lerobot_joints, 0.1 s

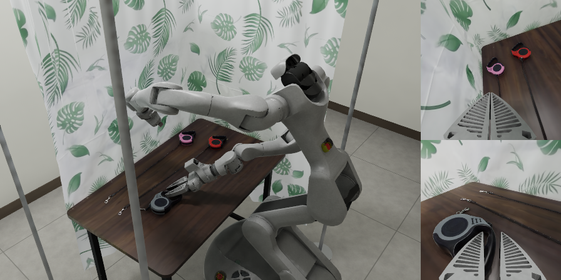R joints -49 -5 -59 -102 21 -37 -33, 427 248 26, 70 48 -54, 56 -83 -2, 35. L joints -62 40 139 -79 -59 -10 -39, 629 67 225, 21 -61 -77, -95 8 -32, 0. Camera -562 1275 1283, 49 -66 -56, -81 -59 0
{"right_j1.pos": -49.2, "right_j2.pos": -4.9, "right_j3.pos": -59.3, "right_j4.pos": -102.1, "right_j5.pos": 21.0, "right_j6.pos": -36.5, "right_j7.pos": -33.0, "right_grip.pos": 29, "left_j1.pos": -62.2, "left_j2.pos": 39.7, "left_j3.pos": 138.7, "left_j4.pos": -79.4, "left_j5.pos": -59.2, "left_j6.pos": -9.6, "left_j7.pos": -39.5, "left_grip.pos": 0}

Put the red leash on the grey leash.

{"right_j1.pos": -50.0, "right_j2.pos": -5.6, "right_j3.pos": -59.3, "right_j4.pos": -104.5, "right_j5.pos": 21.1, "right_j6.pos": -37.4, "right_j7.pos": -33.9, "right_grip.pos": 30, "left_j1.pos": -62.2, "left_j2.pos": 39.7, "left_j3.pos": 138.7, "left_j4.pos": -79.4, "left_j5.pos": -59.2, "left_j6.pos": -9.6, "left_j7.pos": -39.5, "left_grip.pos": 0}
